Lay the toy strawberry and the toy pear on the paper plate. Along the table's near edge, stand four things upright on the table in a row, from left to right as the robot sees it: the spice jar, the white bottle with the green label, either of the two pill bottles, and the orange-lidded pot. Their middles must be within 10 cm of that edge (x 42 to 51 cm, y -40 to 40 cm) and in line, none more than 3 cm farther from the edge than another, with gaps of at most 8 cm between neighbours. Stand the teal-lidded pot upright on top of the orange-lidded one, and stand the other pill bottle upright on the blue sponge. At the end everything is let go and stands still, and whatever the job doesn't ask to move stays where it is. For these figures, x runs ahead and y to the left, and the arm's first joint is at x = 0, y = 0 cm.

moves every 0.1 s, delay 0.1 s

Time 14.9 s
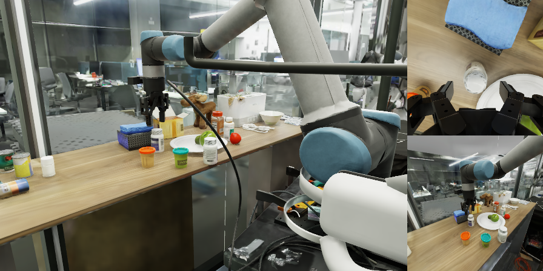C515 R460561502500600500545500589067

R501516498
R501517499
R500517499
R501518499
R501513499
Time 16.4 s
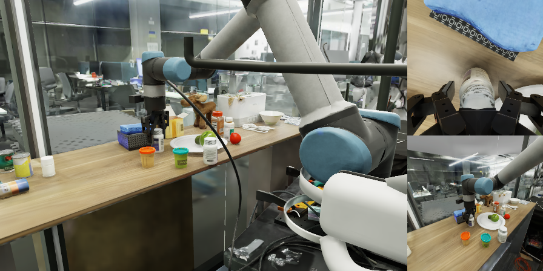C515 R460576501500600500545500589048

R501499500500500500460
R501499500500500500460
R501498500500500500460
R501498500500500500460
R501498500
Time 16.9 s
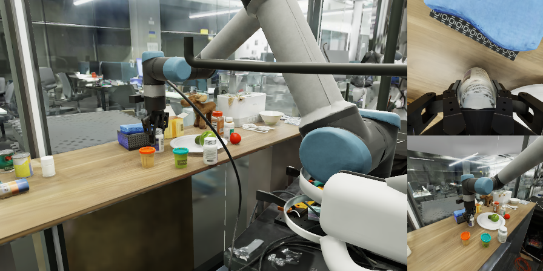C515 R460576502500600500545500589044

R500487500
R500476500
R500467500
R500465501
R491454507
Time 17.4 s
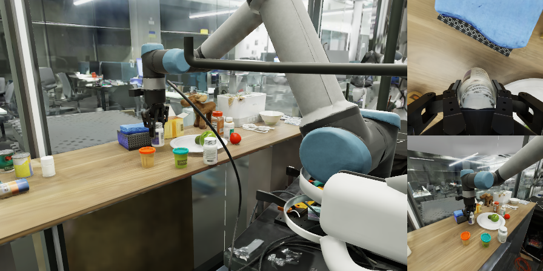C515 R461568501501600499545500589044

R482444513
R470443521501508501490
R464449525501516501490
R475471517500514501490
R489488507500506500490
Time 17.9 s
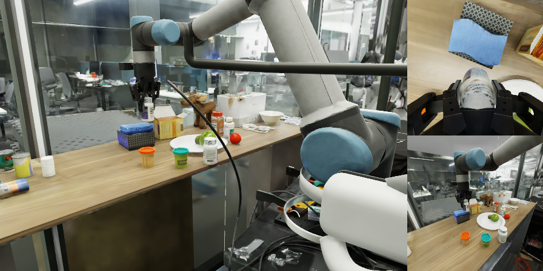C515 R449546510500600500557500582044

hold
hold
hold
hold
R489504508500503500490
R468516522500510500490
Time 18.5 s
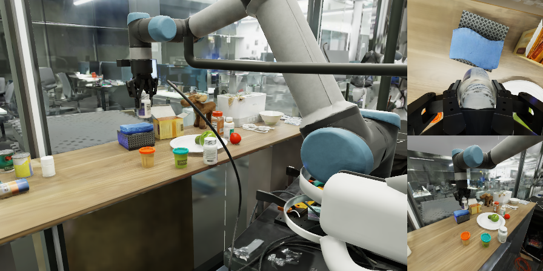C515 R448546510500600500558500581044

R461522527500512500490
R475516517500508500490
R493505504
hold
hold
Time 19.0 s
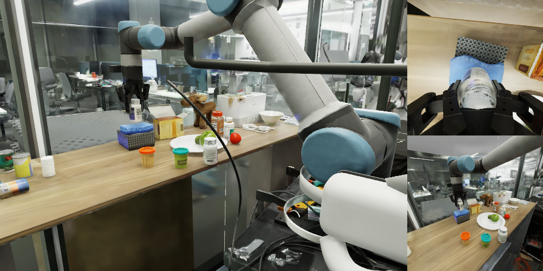C515 R438552517500600500566500575044

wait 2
R500505500
R500510500
R500512500
R500511500
R500508500500500500524
R500506499500500500524
R501504499500500500524
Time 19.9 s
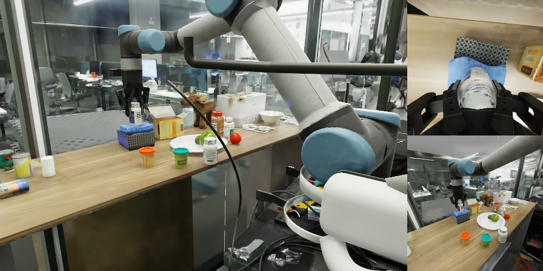C515 R438555517500600500566500575052

R501503499500500500515
R501490500
R500477500
R500467500
R500465500
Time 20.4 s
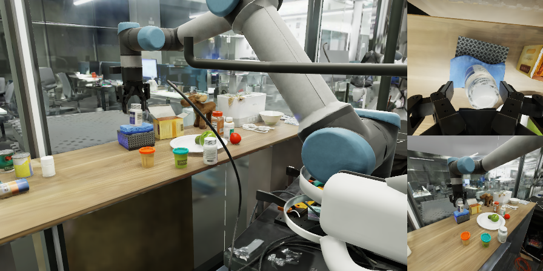C515 R438550517500600500566500575067

R504454491500500500505
R507444481500500500505
R506459484500500500505
R502481493
R500496500
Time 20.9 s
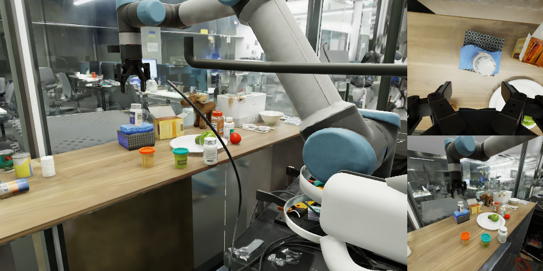C515 R440534512501600500566500575072

R500497500
R500497500
R500497501
R500498501
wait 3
R501502497500501501500
R501510488500504501500
R503522475500508500500
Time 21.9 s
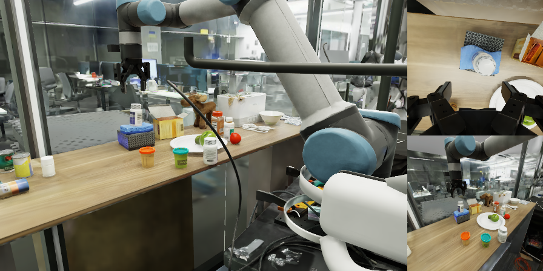C515 R440534511500600500567500574072

R506534461500511499500
R510543450500514500500
R516548442500516500500
R521549437500517500500
R527548436500516500500
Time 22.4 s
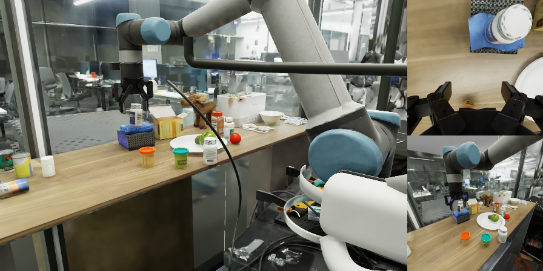C515 R446553488500600500582500557072

R529544439500515500500
R529538445500513500500
R525529456500510499500
R517519472500506499500
R509509488500503500500
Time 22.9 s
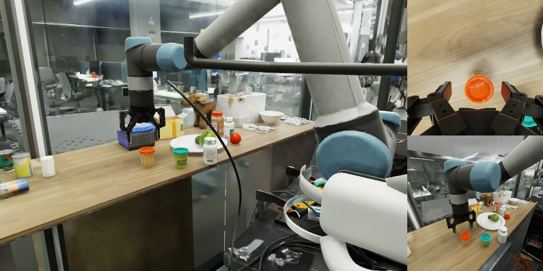C515 R457569466500600500591500541072

R503503496
R501501499
R501502499
R501502499
R501502499
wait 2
R502506500
R503512500
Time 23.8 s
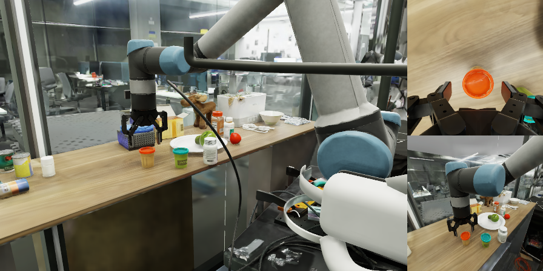C515 R458569465499600500592501540072

R502516500
R501517500
R501514500
R501511500
R501506500500500499460
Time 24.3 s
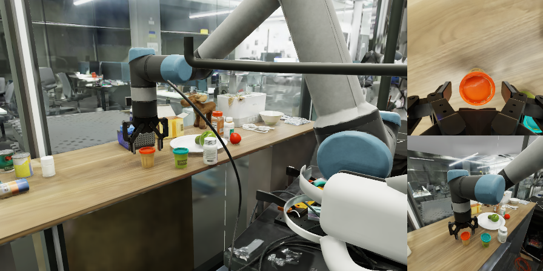C515 R458575465499600500592501540072

R500503500500500499460
R501501500500500499460
R500500501500500500460
R500499501500500500460
R500498500500500500460
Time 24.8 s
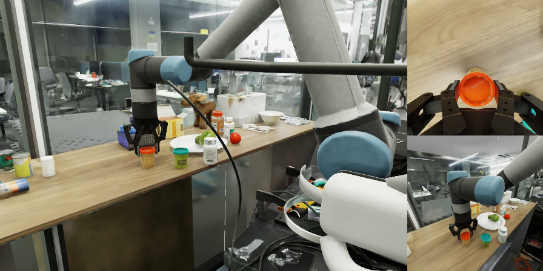C515 R458575465500600500592500540048

R500498500500500500460
hold
R500488501
R500477501
R508458507
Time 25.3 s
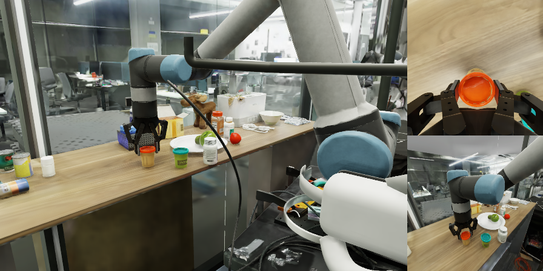C515 R459570465500600500592500540048

R516447513
R528444522500502500490
R534450526500504500490
R541457531500505501490
R543460533500505501490
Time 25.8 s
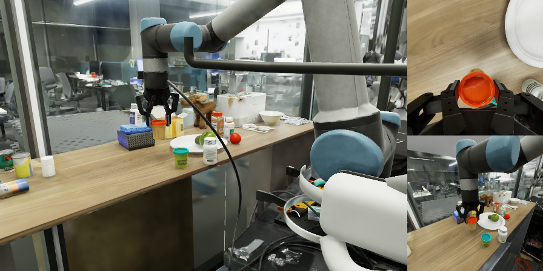C515 R471550474500600500593500536048

R545463534500505501490
R545464533500506500490
R544464533501505500490
R544464532501505500490
R545463533501505500490
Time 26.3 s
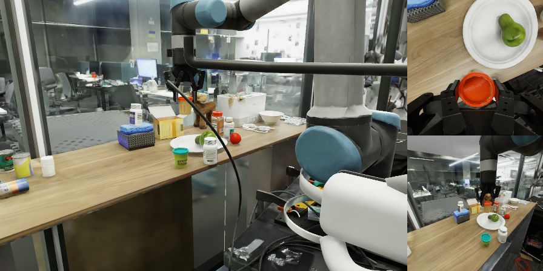C515 R492535489500600500596500528048

R545463533500505500490
R545463533500505500490
R545463533500505501490
R529476521501503501490
R512488509
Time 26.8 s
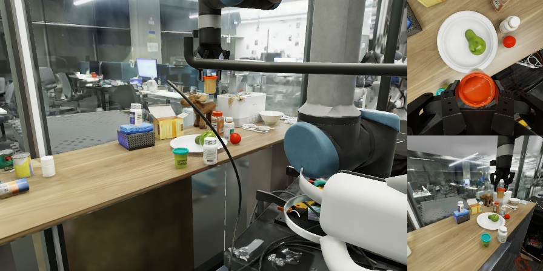C515 R511519503500600500598500521048

R499498500
R500498501
R500498501
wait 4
R506506510
R523525537500502500490
R550551571499505500490
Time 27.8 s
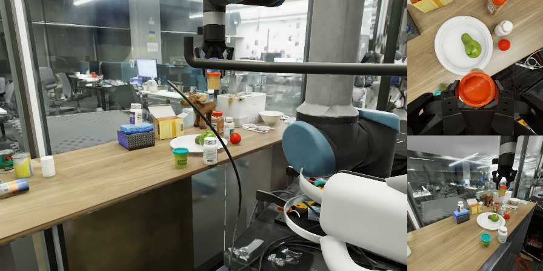C515 R514521508500600501598500521048

R581575593499507500490
R561555563499505500490
R576562558500505500490
R595571557499505499490
R584562547499505499490
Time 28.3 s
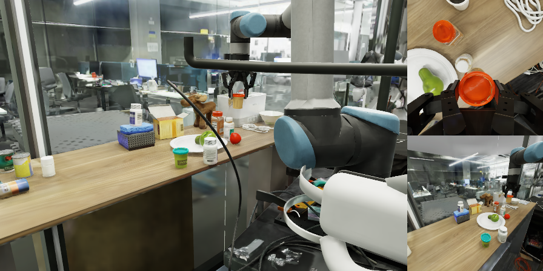C515 R553553544500600501599500511048

R579556531499504500490
R573552521499504500490
R574551519499504500490
R533524505
R508509499
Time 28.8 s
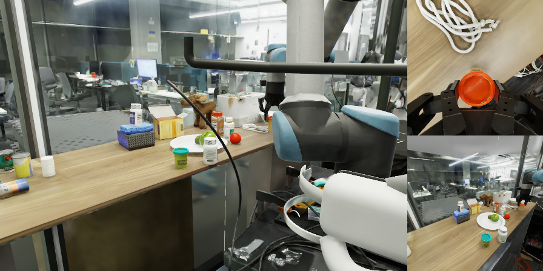C515 R579570553500600501600500506048

R500505498
R500504498
R500504498
R500504498
R500503499
hold
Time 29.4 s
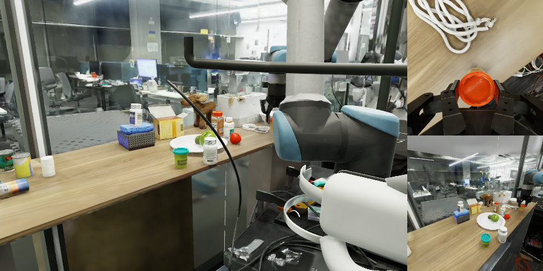C515 R579571552500600500600500506048

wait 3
R500505500
R500510500
R500511500
R500509500
R500506500500500500524
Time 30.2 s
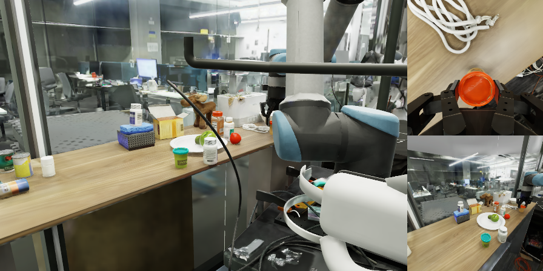C515 R579574552500600500600500506048

R500504500500500500524
R500502500500500500524
R500500500500500500516
R500488499
R500476499
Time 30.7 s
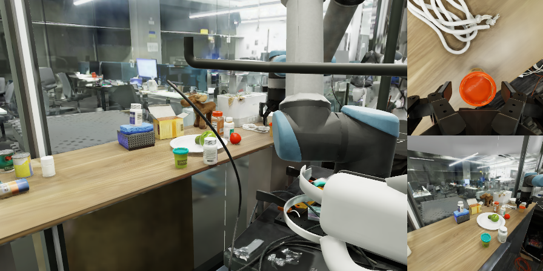C515 R579575552500600500600500506072

R493457493500500500495
R486446486501500500495
R488459488
R495480496
R500496502
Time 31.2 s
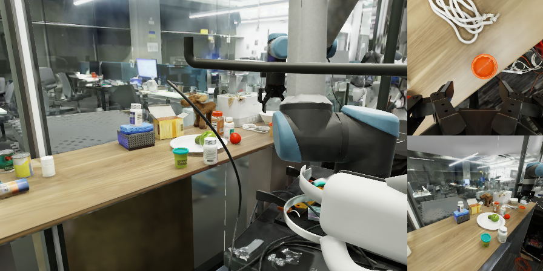C515 R576559548500600500600500506067

R499497502
R499497502
R500497501
R500498501
hold
hold
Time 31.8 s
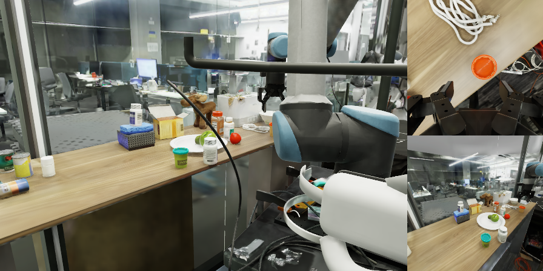C515 R576559548500600500600500506067

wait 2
R492500496
R470500485
R440500467
R414500447
R400501428
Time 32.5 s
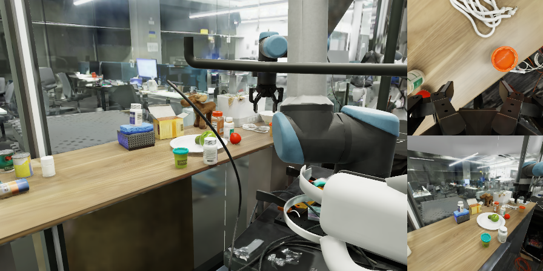C515 R557558538500600500600500506067

R398503411
R405505398
R418506391
R435506393
R454506405
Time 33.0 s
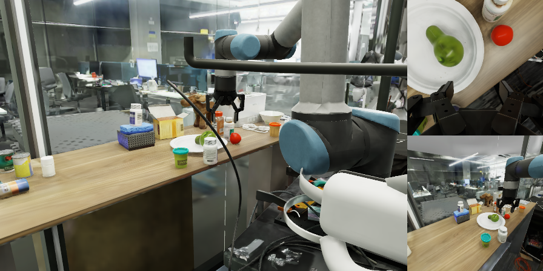C515 R516560493500600500600500506067

R470506424
R484505451
R494503478
R500502494
R501501499
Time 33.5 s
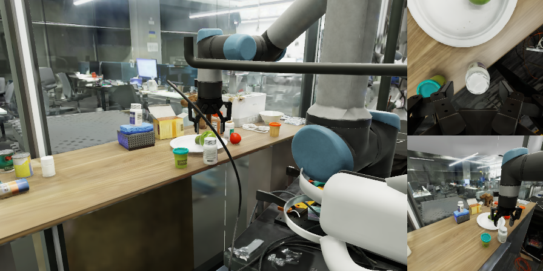C515 R508561473500600501600500506067

R501501499
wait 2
R501506500
R501512500
R501517500
R500518500
R501515500
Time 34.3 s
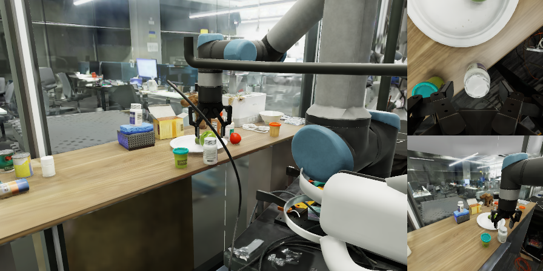C515 R508567473500600501600500506067

R501515500
R501515500
R500518500
R501518499
R501516499
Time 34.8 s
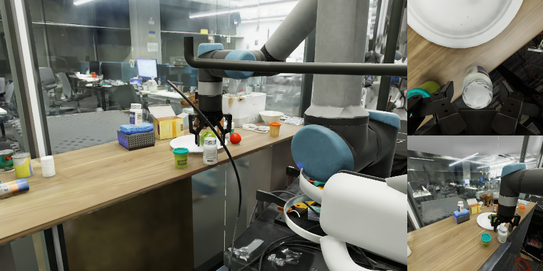C515 R508573473500600501600500506067

R501512499
R500509500
R501505500499500500460
R501502500499500500460
R501500499499500500460
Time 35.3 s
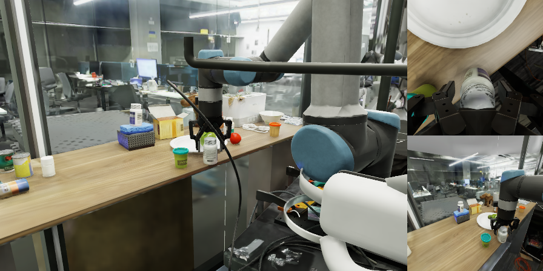C515 R508576473500600500600500506048

R500500499500500500460
R500499500500500500460
R500498500500500500460
R500498500500500500460
hold
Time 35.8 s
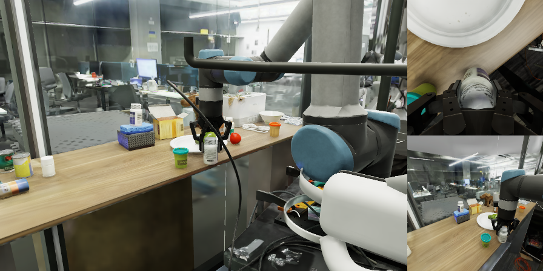C515 R508575472500600500600500506044

R499488501
R499478501
R506459509
R513449517
R523445529500502500490
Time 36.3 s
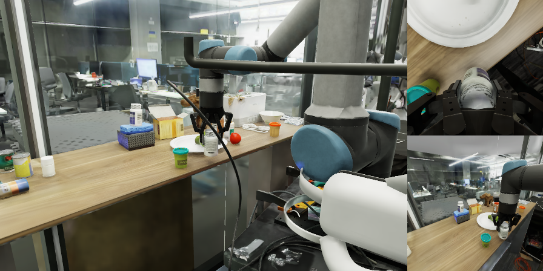C515 R511563475500600500600500506044

R527451534500503500490
R532458540500504500490
R534462542501504500490
R522477528500503500490
R509490512
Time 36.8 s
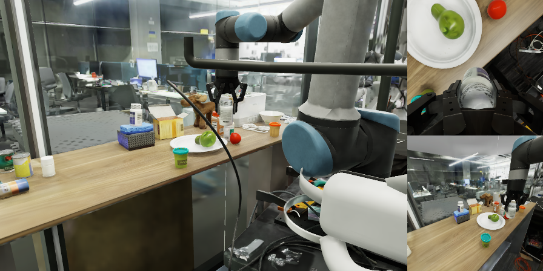C515 R524545491500600500600500500044

hold
hold
hold
R505503514501501500490
R522516545500503500490
R548533583500505500490
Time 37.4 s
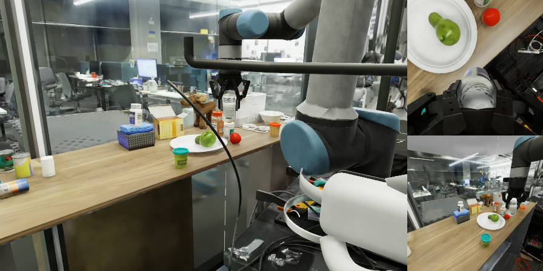C515 R529548500500600500600500498044

R576548607500507500490
R594555606500507500490
R594553586500507500490
R570539555500504500490
R534519524
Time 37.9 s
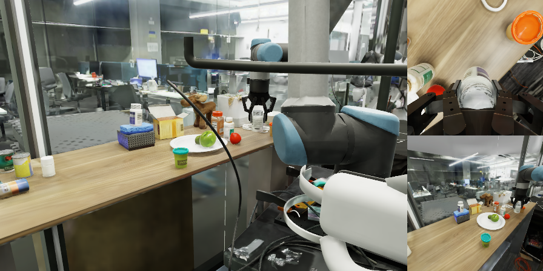C515 R563568537500600500599500489044

R509505506
hold
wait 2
R500506500
R500512500
R500516500
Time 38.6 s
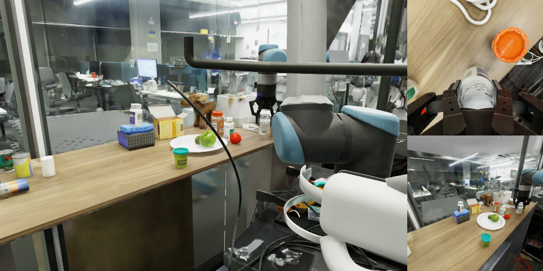C515 R565572539500600501599500489044

R500514500
R500511499
R500507498499500500524
R500505498499500500524
R500504498499500500524
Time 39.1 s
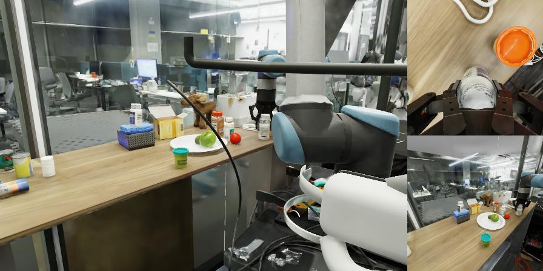C515 R565575539500600500599500489052

R500503499500500500515
R500490499
R500478499
R500456500
R500443500
